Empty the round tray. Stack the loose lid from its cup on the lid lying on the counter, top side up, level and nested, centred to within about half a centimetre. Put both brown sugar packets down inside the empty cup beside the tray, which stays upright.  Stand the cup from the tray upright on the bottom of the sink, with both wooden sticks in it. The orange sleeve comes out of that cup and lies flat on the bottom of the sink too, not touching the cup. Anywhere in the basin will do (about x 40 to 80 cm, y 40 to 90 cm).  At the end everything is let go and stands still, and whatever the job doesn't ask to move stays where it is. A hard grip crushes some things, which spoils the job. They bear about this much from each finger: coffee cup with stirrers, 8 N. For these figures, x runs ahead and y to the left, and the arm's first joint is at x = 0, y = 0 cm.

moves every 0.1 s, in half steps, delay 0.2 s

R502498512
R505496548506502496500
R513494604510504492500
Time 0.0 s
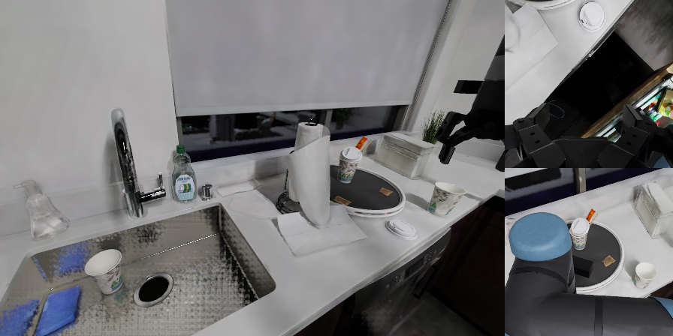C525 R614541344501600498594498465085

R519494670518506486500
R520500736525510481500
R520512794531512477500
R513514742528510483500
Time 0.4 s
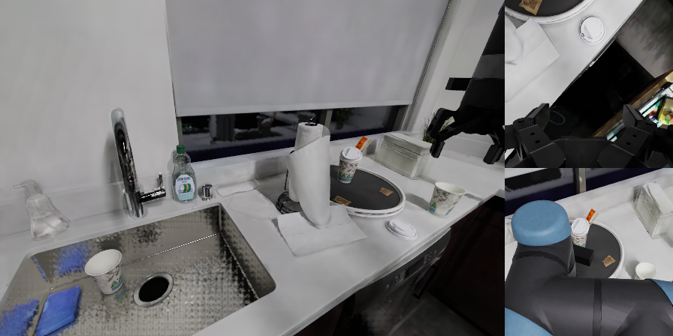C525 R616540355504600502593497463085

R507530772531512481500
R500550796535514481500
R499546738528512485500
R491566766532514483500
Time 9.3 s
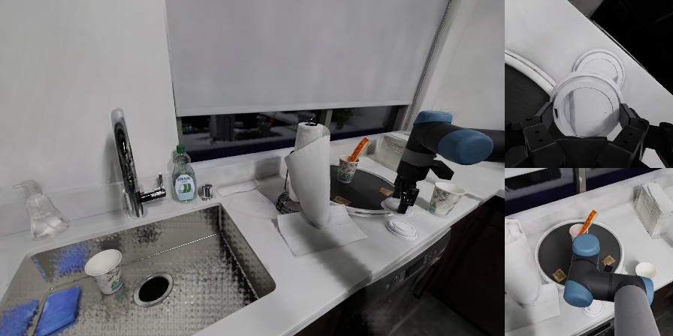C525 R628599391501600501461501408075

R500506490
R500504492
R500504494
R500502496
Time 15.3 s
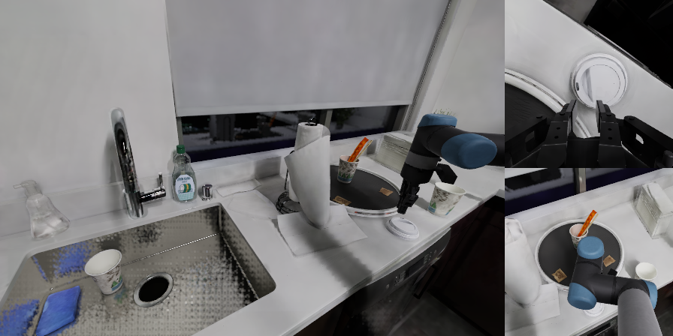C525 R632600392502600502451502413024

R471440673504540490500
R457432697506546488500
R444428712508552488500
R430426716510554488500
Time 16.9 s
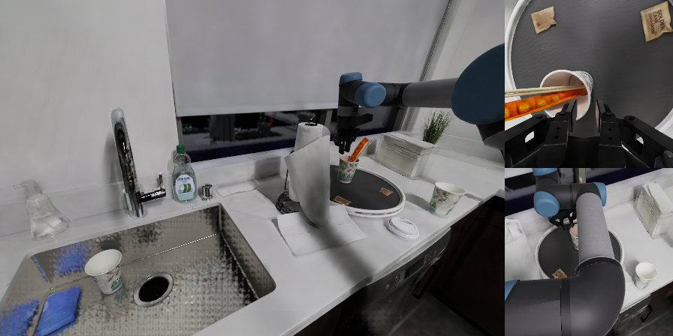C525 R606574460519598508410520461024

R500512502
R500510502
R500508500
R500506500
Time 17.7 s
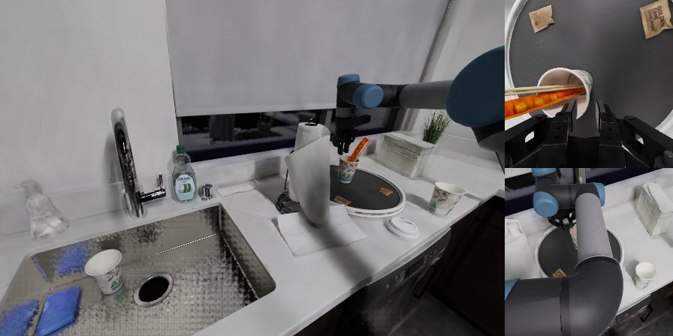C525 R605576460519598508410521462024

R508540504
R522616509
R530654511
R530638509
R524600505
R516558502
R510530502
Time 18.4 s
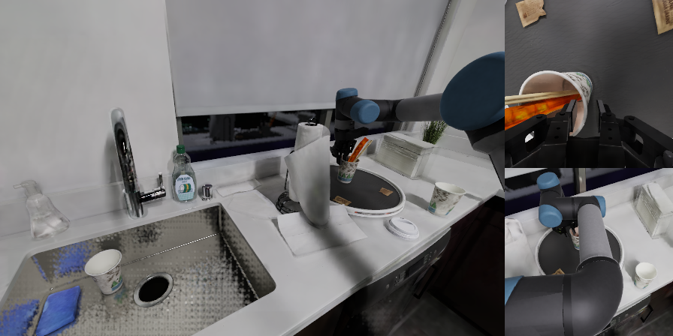C525 R607589461519598508410521462024

R508516500
R506508500
R504502500
hold
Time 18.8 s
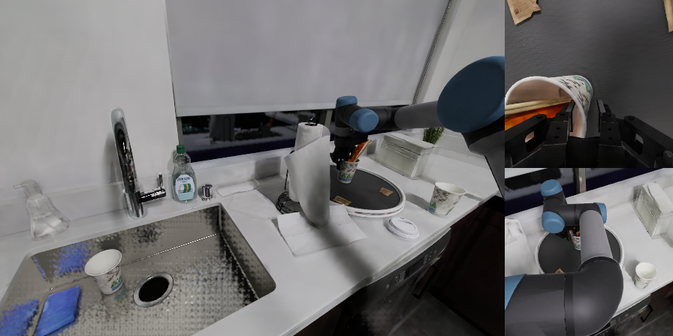C525 R609595462519598508410521462024

R500496500
R498494500
R498494500
R498494500
R498494500
R498496502
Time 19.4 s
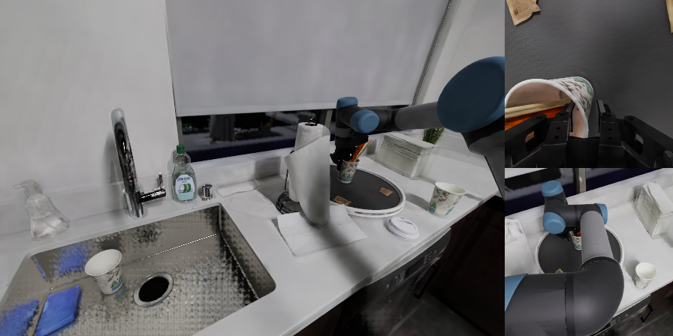C525 R609596462519598508410521462024

R498496502
hold
hold
hold
R498500500500500500483
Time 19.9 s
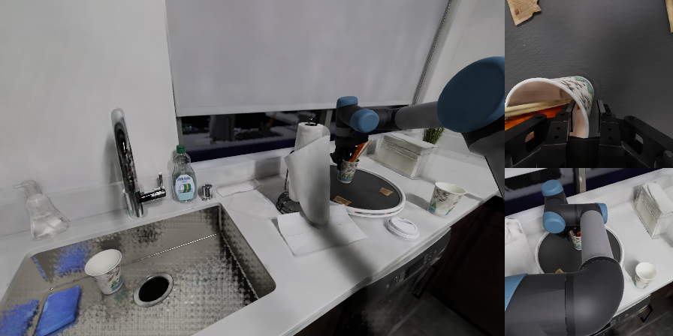C525 R609595462519598508410521462024

R500500498500500500483
R500500498500500500483
hold
hold
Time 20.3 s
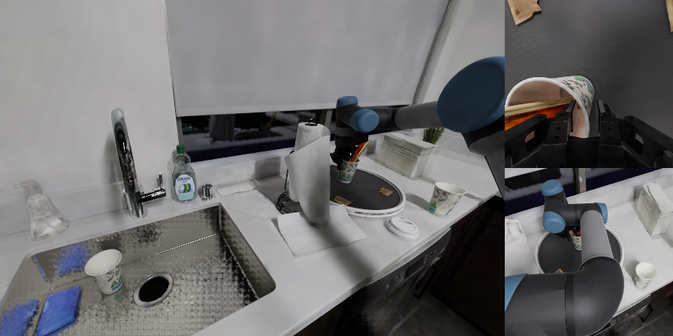C525 R609595462519598508410521462017

hold
hold
hold
hold
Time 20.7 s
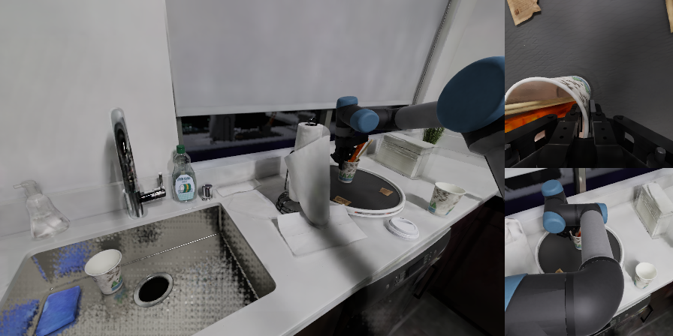C525 R609595462519598508410521462007

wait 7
R500490502
R500478502
R500462502
R500446500
R500430490
R501416478500498500500
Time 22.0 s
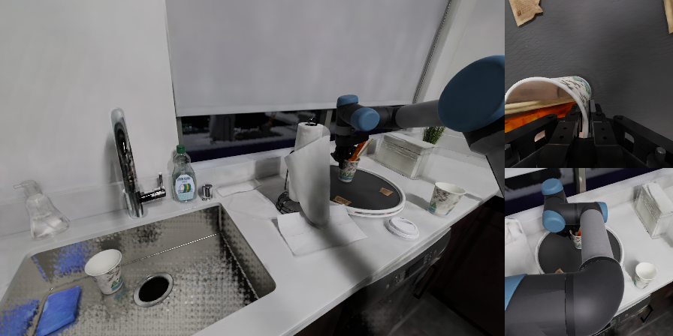C525 R609593462519598508410521462007

R505406450500486500500
R508400424500476500500
R511396398500468500500
R515394380500462500500
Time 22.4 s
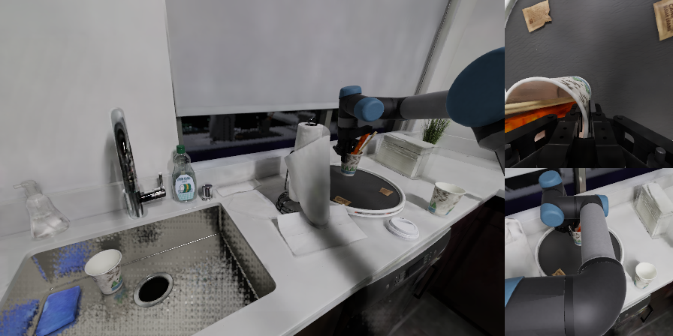C525 R609584459519598508411521460007

R518394369500460500500
R520392363498460500500
R522392361498460500500
R522392359498460500500
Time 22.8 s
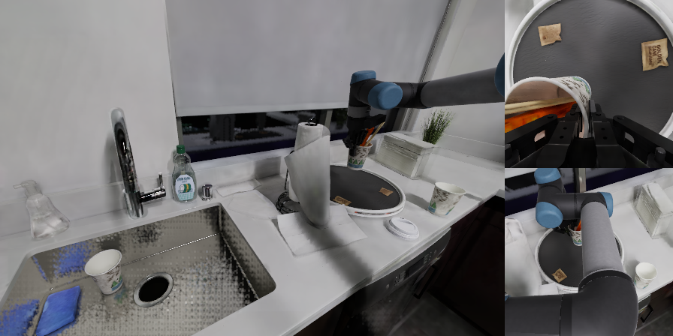C525 R610571446518598511417521448007

R520400365498462500500
R521406373498464500500
R515432406498474500500
R512456438498482500500
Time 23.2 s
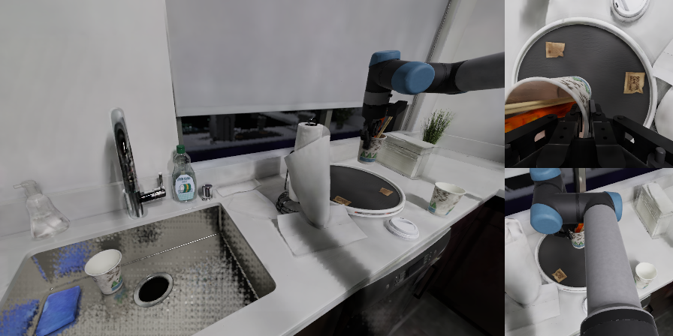C525 R612558429515598513427521434007

R509478464500490500500
R508490482
R506498492
R506500496
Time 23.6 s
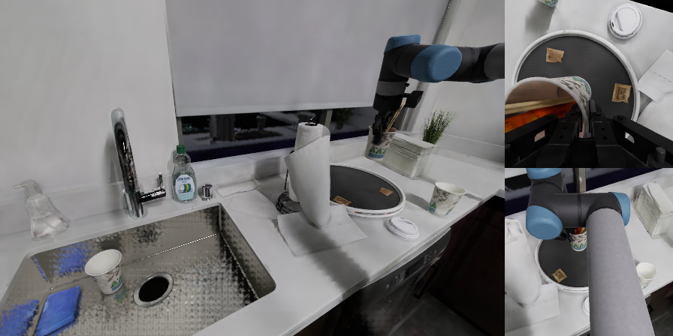C525 R613551420514598515434520428007

R504502500
R504502502
hold
hold
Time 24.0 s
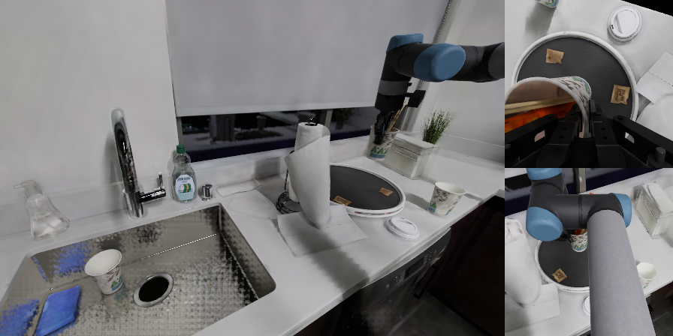C525 R614550419514598515434520428007

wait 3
R482500490498498500500
R439494458498488500500
R375486403498472500500
R309478335498454500500
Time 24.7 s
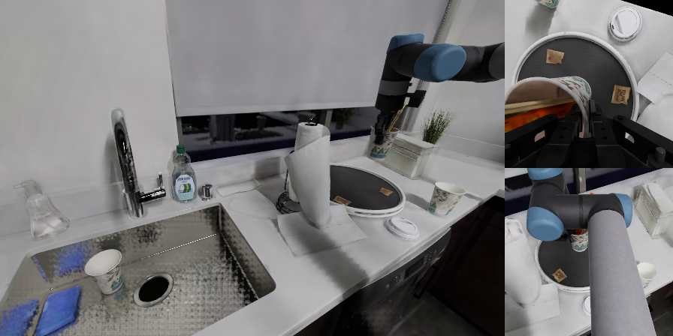C525 R613550419514598515434520428007

R332480351498458500500
R300478291498446500500
R351484336500458500500
R328486275498444500500
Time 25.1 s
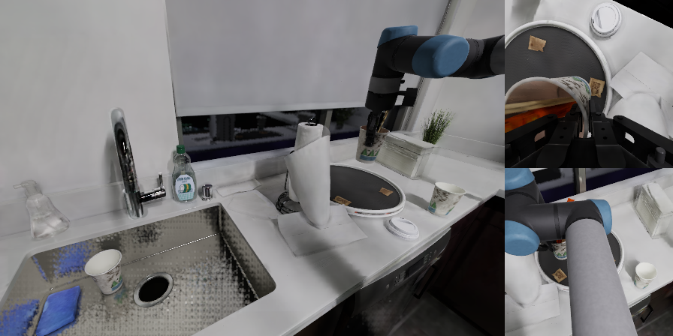C525 R596549406512598516445520419007

R371492319500456500500
R355496254498442500500
R393498305498454500500
R387504245498442500500
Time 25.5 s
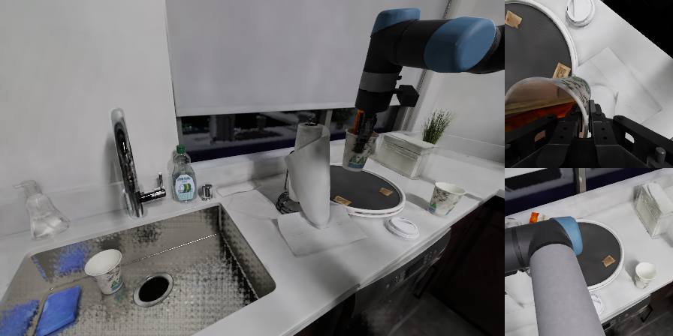C525 R577547383508598518462520410007

R419504302498454500500
R421510252498444500500
R434518226498438500500
R454516273500448500500
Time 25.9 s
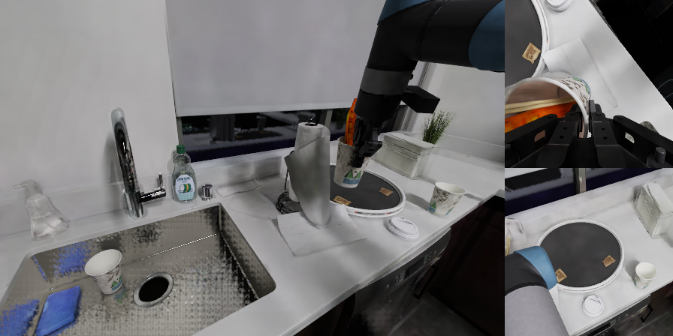C525 R563547357504598518482519404007

R468522269500446500500
R484524294500452500500
R493522330500460500500
R501516380498472500500
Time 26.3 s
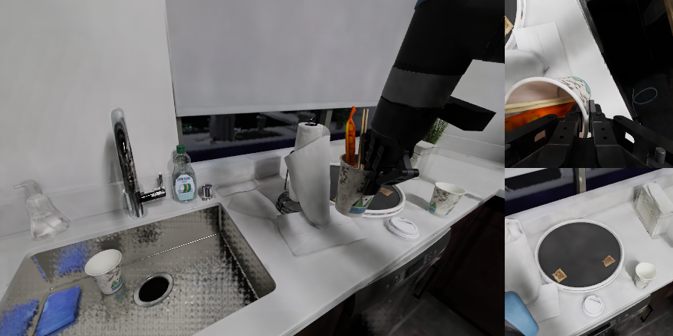C525 R556549329500598519504519402007

R502512424498482498500
R503506458498490498500
R503504476
R502502486
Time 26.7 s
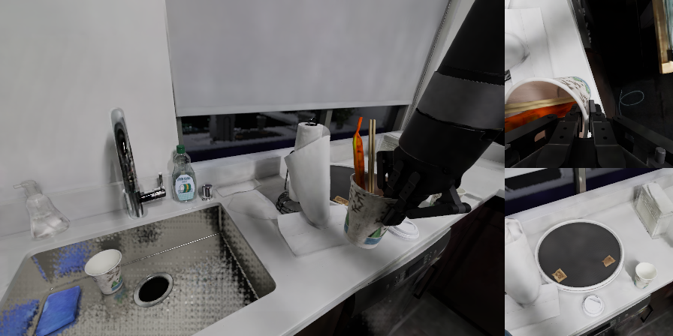C525 R556551313498598518517519403007

R502502490
R502502494
R502502496
hold
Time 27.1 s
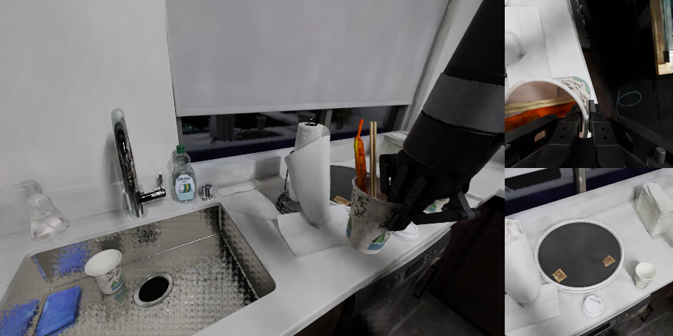C525 R556551311498598518518518403007

hold
hold
hold
hold
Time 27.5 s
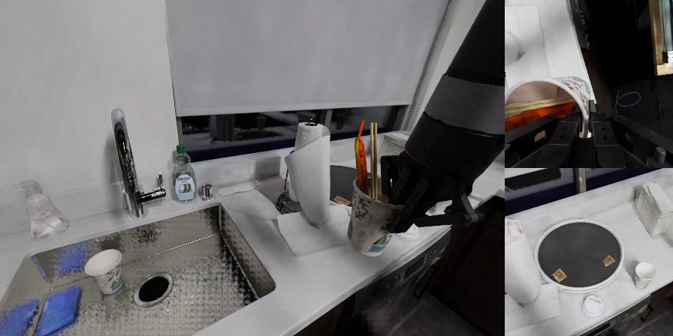C525 R556551310498598518519518403007

R492502508500498500500
R469514521500492500500
R435534542500482500500
R394560567498470500500
R354594590498458500500
R321630607498446502500
R352612586498456502500
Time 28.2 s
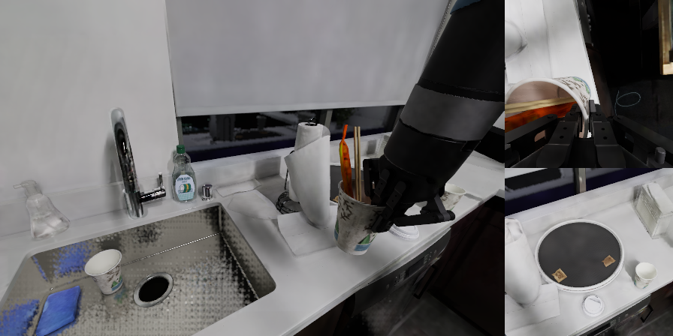C525 R550555315497598517525517405007

R336644591498450502500
R326678591498444502500
R360650572498454500500
R348686572500446502500
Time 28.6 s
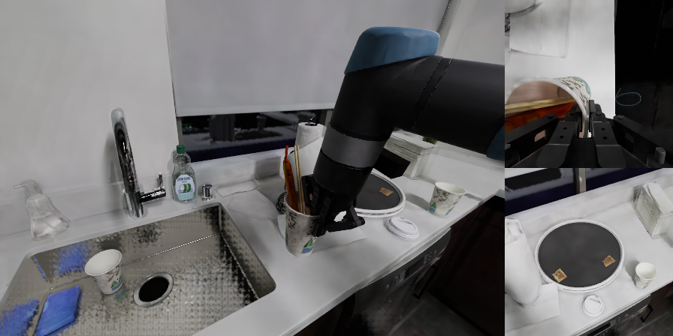C525 R531569326494599515543517411007

R346720566500442502500
R377682549500454502500
R377712545500448502500
R385730535500448502500
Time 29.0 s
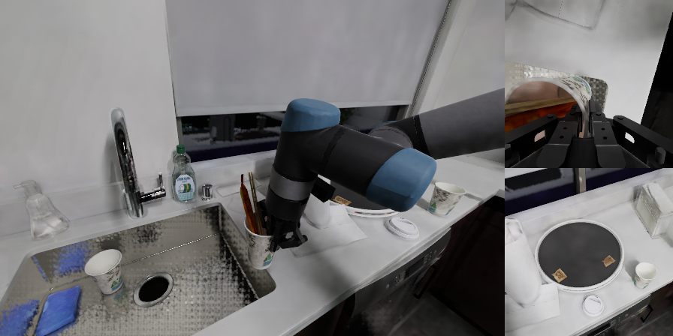C525 R513591335490599513562516423007

R413684524500458502500
R418698518500458502500
R430692510500460502500
R440680506502462502500
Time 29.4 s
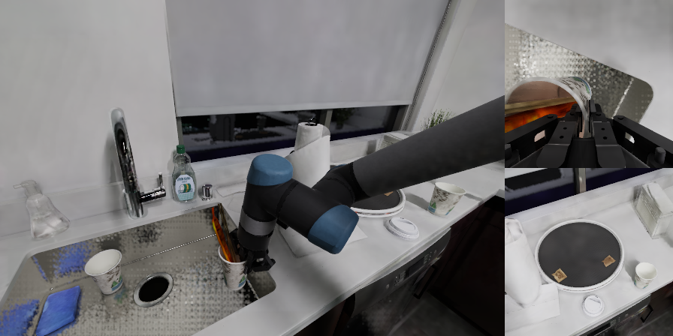C525 R500615340487599511576517437007

R454648501502470502500
R468604499500478502500
R480564499500488502500
R488536498500494500500
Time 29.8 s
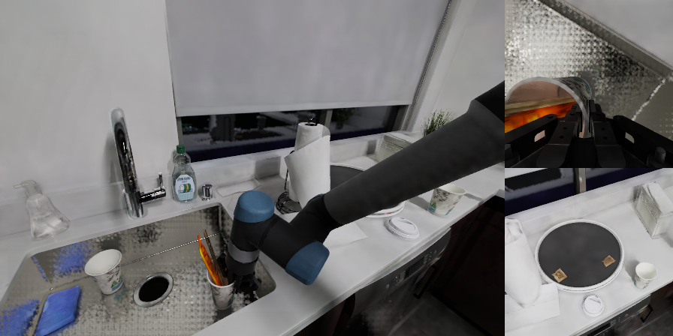C525 R493636340485598509584518449007

R492518500
R494510500
R496506500
R498504500
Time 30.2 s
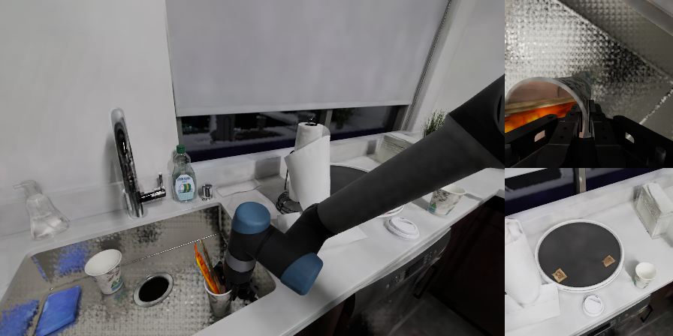C525 R491641340484598508586518453007

hold
hold
hold
hold
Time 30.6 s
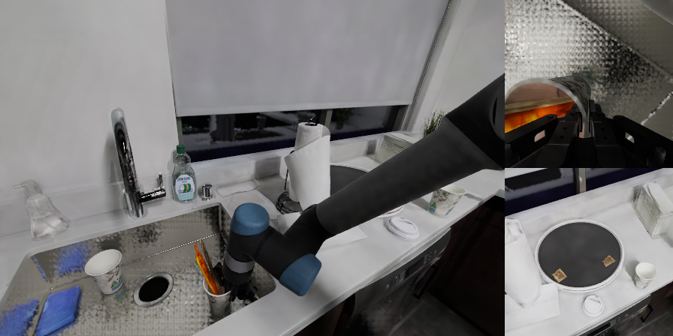C525 R491642340484598508586518453007

hold
R500500500500500500517
R500500500500500500517
R500500500500500500517
R500500500500500500517
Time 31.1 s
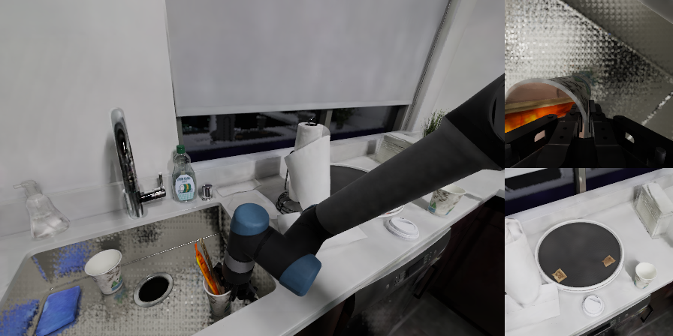C525 R491642340485598509586518453007

hold
hold
hold
hold
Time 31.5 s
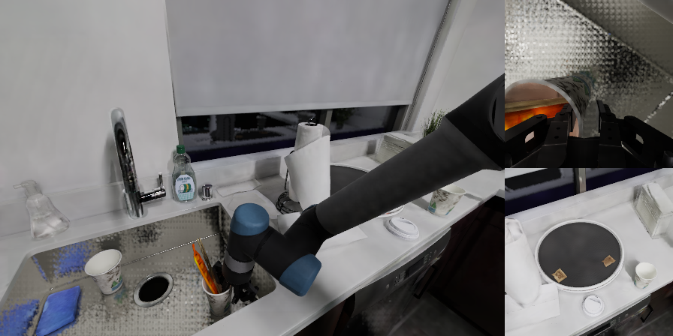C525 R491642340485598509586518453024

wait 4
R506466498
R510434494
R510402492502498500506
R508380492504496498506
R498398494514488490506
R490420496525480481506
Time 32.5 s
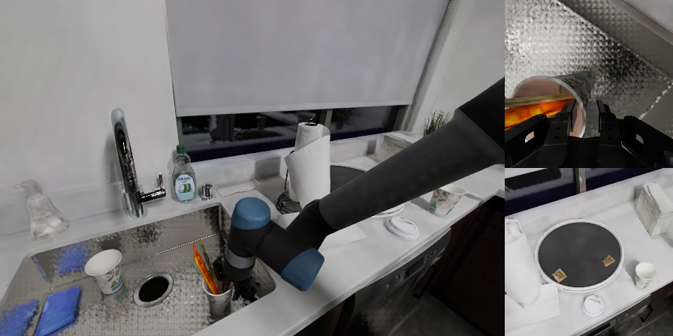C525 R491636340485598509586518453024

R478444501533472475500
R470462503541468469500
R462470505543464467500
R458478505545464467500
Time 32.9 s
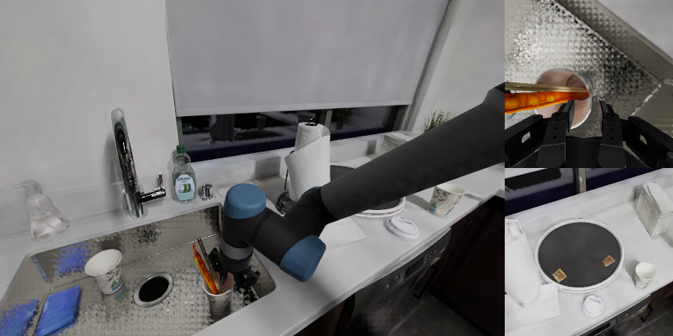C525 R491627339490598516591516461030

R456484505545464465500
R456486505545464465500
R456488505545464465500
R456488505545464465500
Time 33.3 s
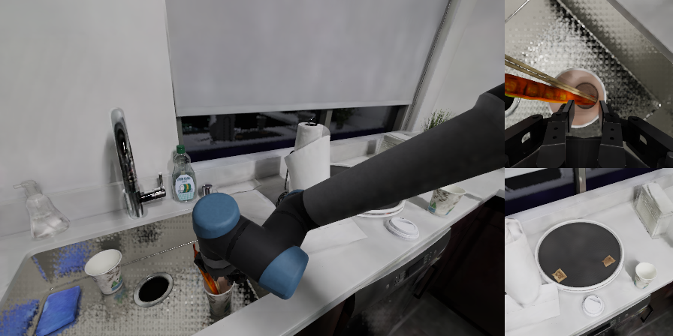C525 R486624340500594533597509477030

R454488503545464465500
R454490503545464465500
R454488503545464465500
R456488505545464465500
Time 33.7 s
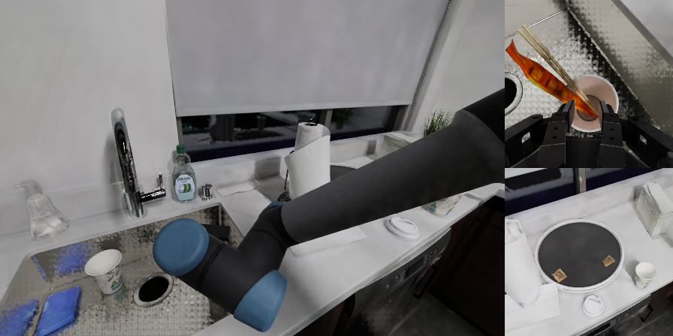C525 R481622341506586551600497492030

R466490503535472473500
R470488503531474475500
R472488503529476477500
R472486503527478477500
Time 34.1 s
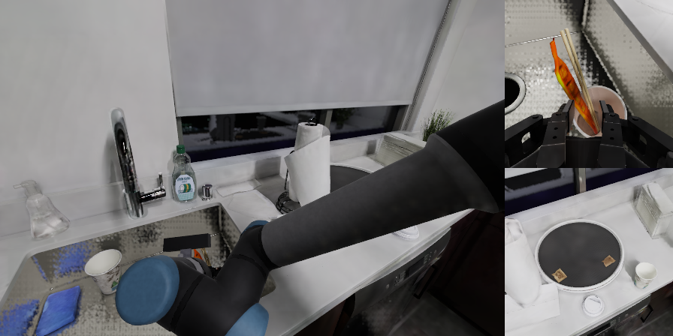C525 R476621341509574566599484505030

R478490503522482483500
R472478503525480479500
R466468503529476475500
R460458503535472473500
